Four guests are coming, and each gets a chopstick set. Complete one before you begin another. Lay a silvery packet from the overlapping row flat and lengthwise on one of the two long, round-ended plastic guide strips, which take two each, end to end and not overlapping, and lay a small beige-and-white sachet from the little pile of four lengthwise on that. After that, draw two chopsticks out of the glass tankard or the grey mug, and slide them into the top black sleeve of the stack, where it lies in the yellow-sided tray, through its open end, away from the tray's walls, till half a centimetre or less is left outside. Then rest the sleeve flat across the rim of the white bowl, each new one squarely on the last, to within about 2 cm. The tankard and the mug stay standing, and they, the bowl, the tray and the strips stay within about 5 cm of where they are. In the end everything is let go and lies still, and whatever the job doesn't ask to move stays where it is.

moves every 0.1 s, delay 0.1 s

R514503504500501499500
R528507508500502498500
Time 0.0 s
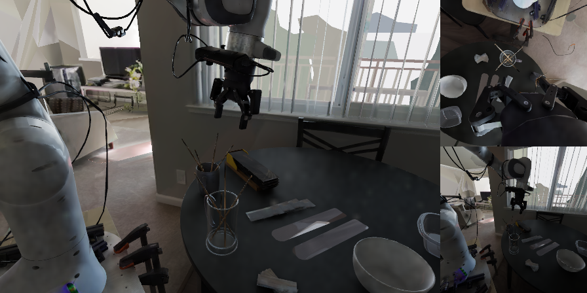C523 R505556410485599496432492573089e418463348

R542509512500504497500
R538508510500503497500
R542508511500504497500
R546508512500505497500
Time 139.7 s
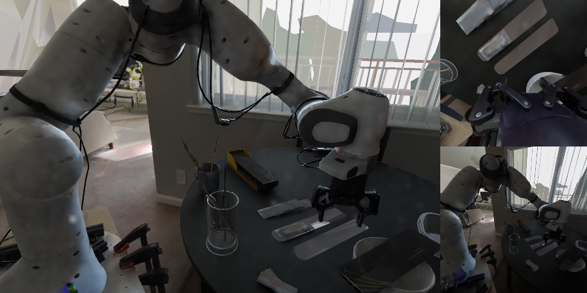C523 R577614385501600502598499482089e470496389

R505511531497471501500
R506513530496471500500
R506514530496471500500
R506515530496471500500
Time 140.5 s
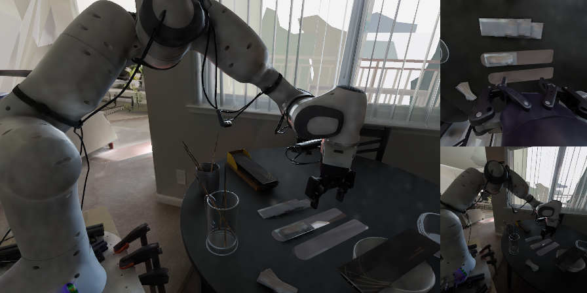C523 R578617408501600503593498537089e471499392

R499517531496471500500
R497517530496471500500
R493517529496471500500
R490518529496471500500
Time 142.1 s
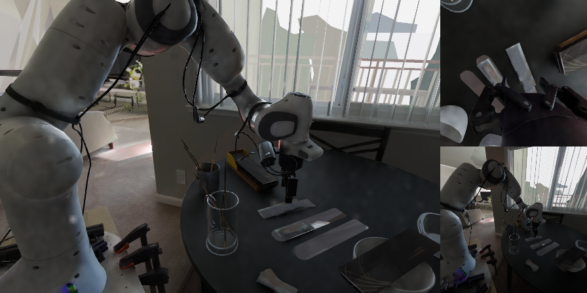C523 R555626433501600503506497600089e464494393

R458509488496479500500
R465512488497481500500
R472515489497483500500
R475516489497484500500
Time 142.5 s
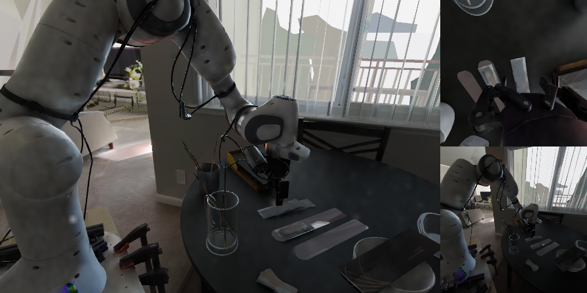C523 R545629432501600502485498599089e461490392

R478516489497486501500
R483512490497490501500
R488511490497493501500
R491512490498496500500
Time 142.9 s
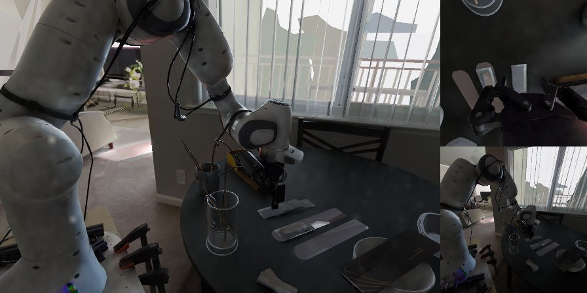C523 R541632432500600502473498596089e461490391

R492514491498497500500
R492516491497498500500
R492518491497498501500
R493516492497498501500
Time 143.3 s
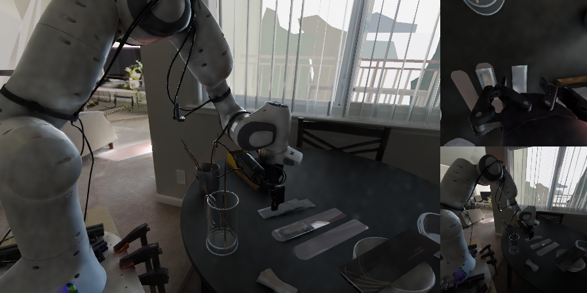C523 R541633431501600502472498596089e462490391

R494515492497498501500
R495513493497498500500
R496511493
R496511493
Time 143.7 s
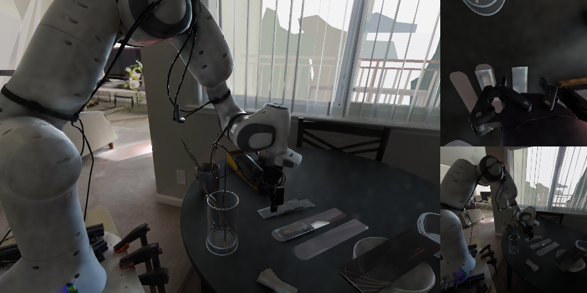C523 R540634431501600502472498596089e462491392

R495511493
R495510493
R496507495
R498503498
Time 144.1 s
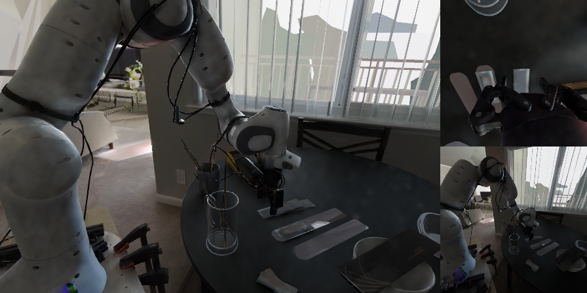C523 R540636430500600500470500595089e462492392

hold
R500498501
R500498501
R500498501
R500498501
R500498501
R500498501
R500498501
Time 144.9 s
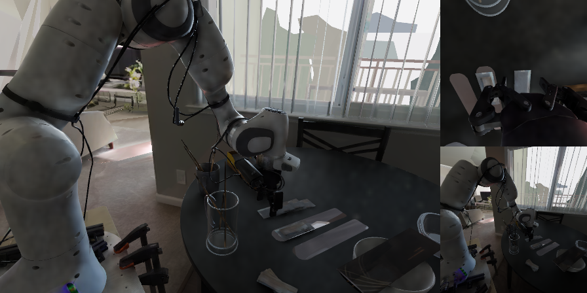C523 R539637429501600499470501595089e463492392

R500498501
R500498501
R500498500
hold
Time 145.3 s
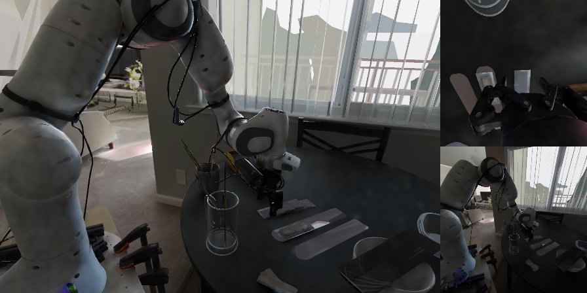C523 R540637429501600500470501595089e463492392

hold
hold
hold
R499503500500497501473
R499506501500494501473
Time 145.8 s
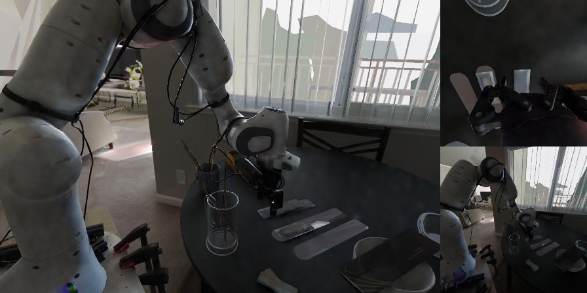C523 R540637430501600500470501595088e462492392

R499509502500491501476
R500512502500492501486
R501515500501494501495
R502516499501496501500
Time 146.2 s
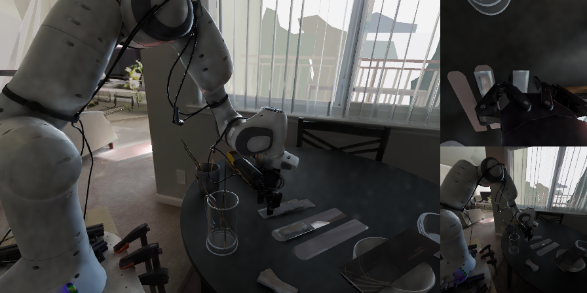C523 R539637430501600499466501594062e463492392

R504514499501497500500
R505511500
R506509501
R506508501
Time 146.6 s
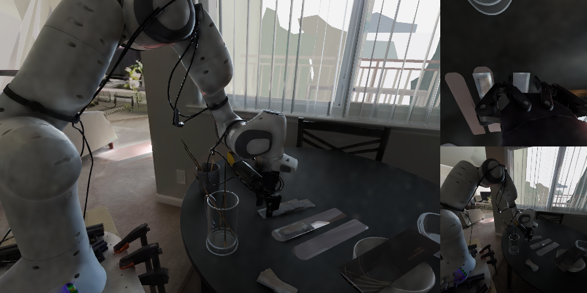C523 R538639430500600499465501594062e463493393

R506507501
R505507500
R504505501
R503503501
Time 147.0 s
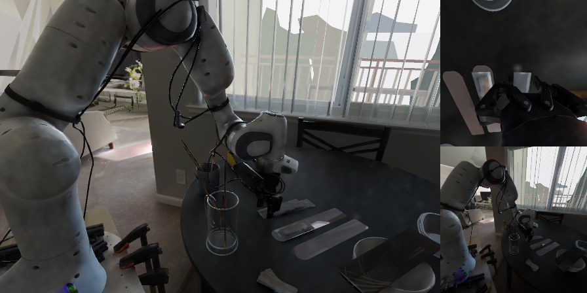C523 R539641430501600499463501593062e464494393

R501501502
R500500502
R499499502
R498499501
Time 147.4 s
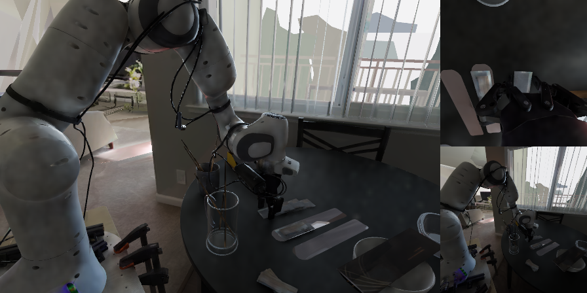C523 R540641430501600500462500593062e465495393

hold
hold
hold
hold
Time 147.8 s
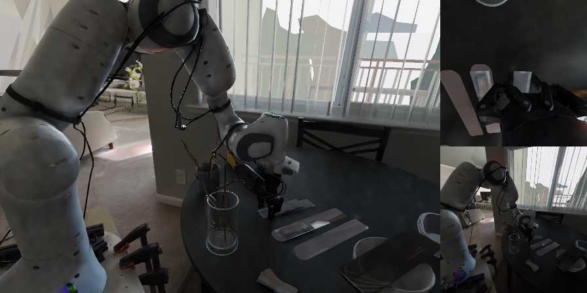C523 R540641430500600500463500593062e465495393

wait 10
R500499499500500500460
R500498499500500500460
R500498499500500500460
R500498499500500500460
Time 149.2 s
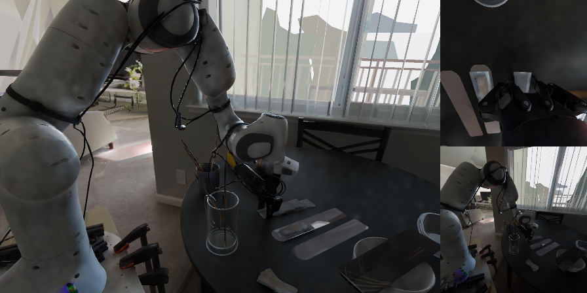C523 R539641430500600500463500593047e465495393

R500499499500500500460
R500499499500500500460
R500492499500500500460
R500484500
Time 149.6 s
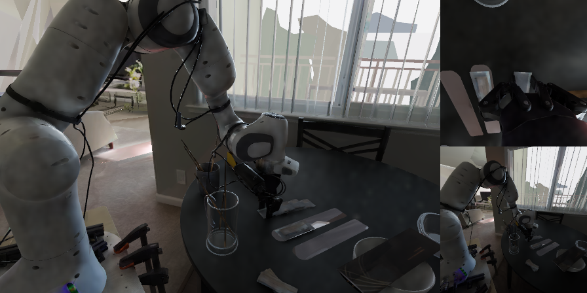C523 R539641430500600500463500593046e465494393

R510473497
R518465493
R529469488499498501490
R539476486499498502490
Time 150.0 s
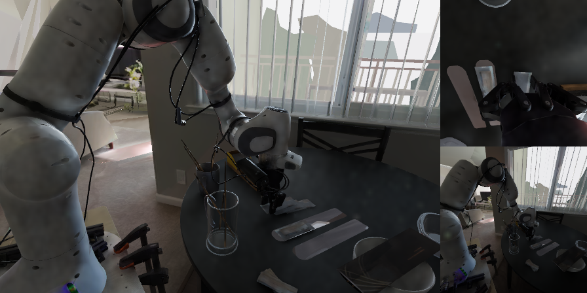C523 R543635430502600501463500593046e464492391

R543485486498497502490
R548493485498497502490
R552500485498497501490
R552505486497498501490
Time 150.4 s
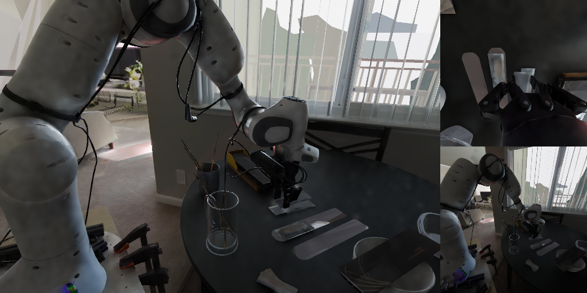C523 R553627426501600502462498592046e466491388

R554510486497498501490
R554512487497497501490
R553514487497497501490
R541513491497497502490
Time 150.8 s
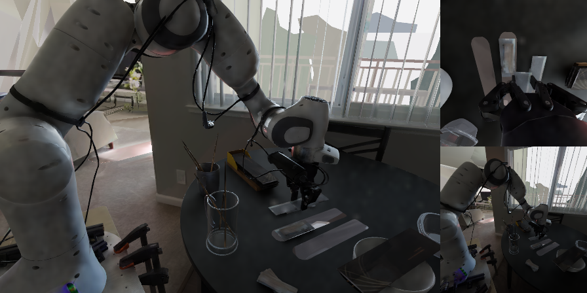C523 R566627422502600502461498592046e472496387

R534519493497498502490
R527522496497498502490
R524525497498498501490
R522524497498498501490
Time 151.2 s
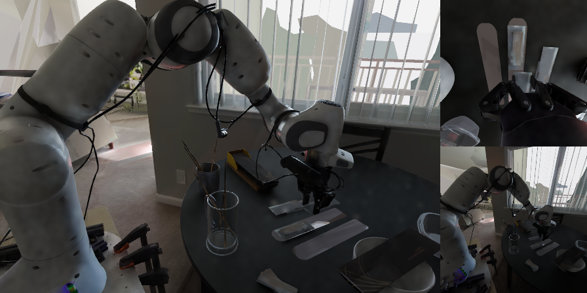C523 R574630420501600502459499591046e477503387

R519522496
R515519497
R512518499
R509517500
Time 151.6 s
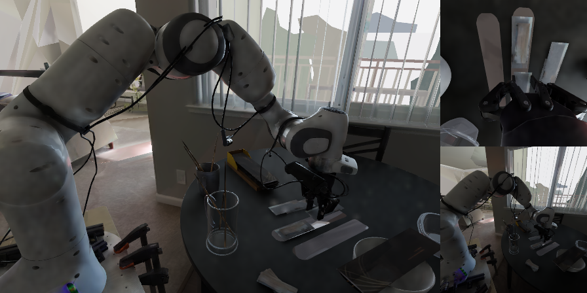C523 R577634419502600501459500591046e479507387

R508517500
R507517500
R507515499
R507512499
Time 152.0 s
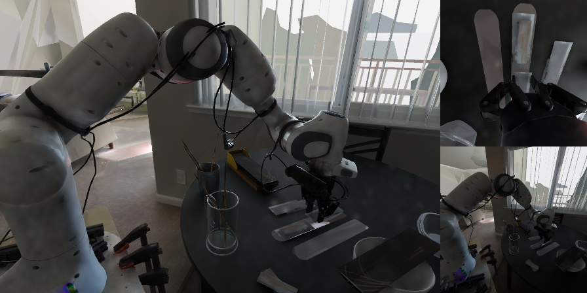C523 R578637420501600501458500591046e480509388

R508510499
R508508500
R507508500
R507508500
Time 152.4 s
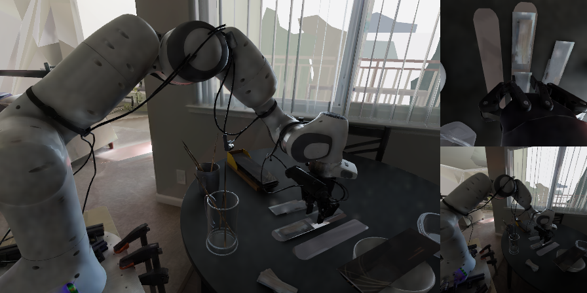C523 R578638420501600501458500591046e481510388

R506507498
R504506498
R502503499
hold
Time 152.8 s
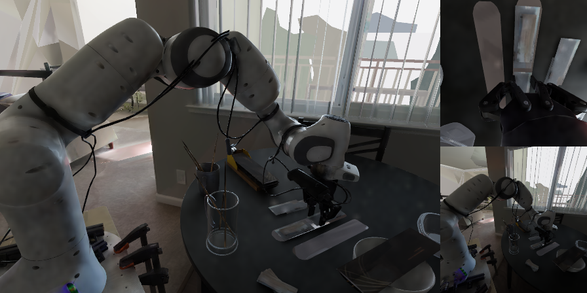C523 R580640419501600500457500591046e482512387

R499498502
R498498501
R498498500
R498499499
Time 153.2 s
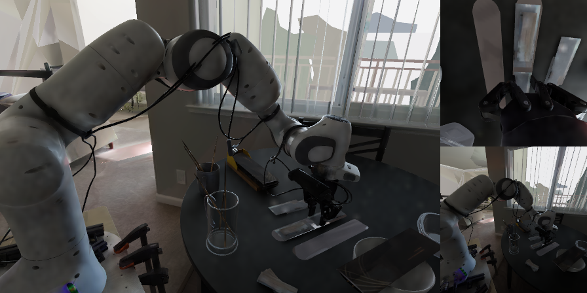C523 R580640420500600500457500590046e483513387

R498499499
R498499499
R498499499
R498499499
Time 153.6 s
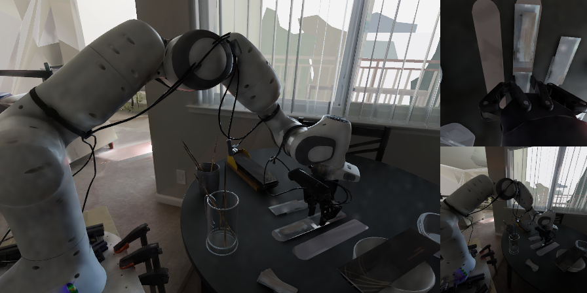C523 R580640420500600500458500591046e483513387

R498499499
R498499499
R498499499
R498499499
R498499499
R498499499
R498498499
R499498499
R500498499
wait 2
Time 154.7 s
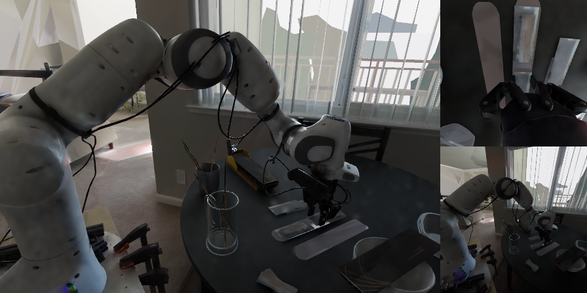C523 R579640419500600500458500591046e483513387

hold
hold
hold
R501500501500500500515
R501500501500500500515
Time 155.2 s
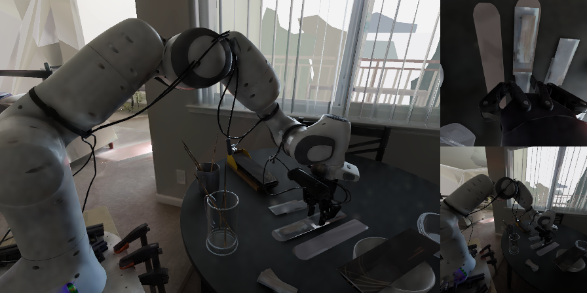C523 R579639419500600500458500591046e482512387

R501494501500500500515
R501487501500500500509
R495479489500505500500
R487474478500511500500
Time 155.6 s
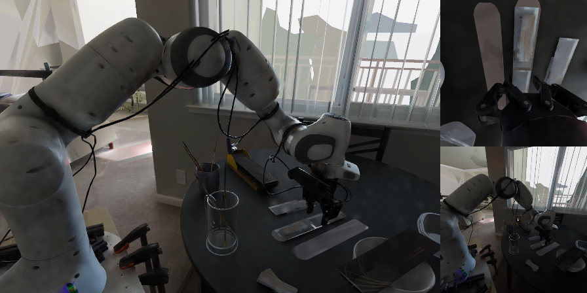C523 R580638419501600500458500591060e482511387

R479477466500515501500
R473483460501517501500
R471488458501518500500
R477494471502513500500
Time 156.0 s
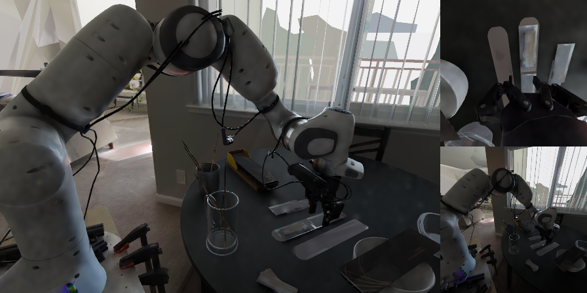C523 R576632409500600498471502596060e479504384

R477497473503514499500
R477498472503515499500
R476499466503517499500
R481498474502513499500
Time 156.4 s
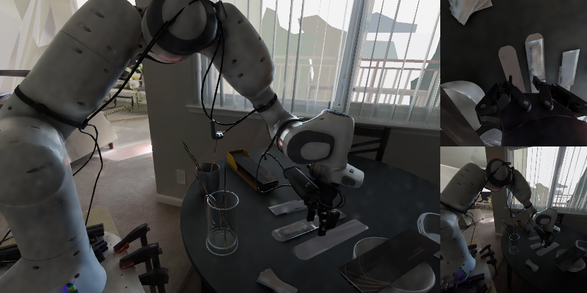C523 R570631399499600498484502599060e476497381

R481497473503513498500
R480497472503515498500
R478498467503517498500
R483498475503513498500
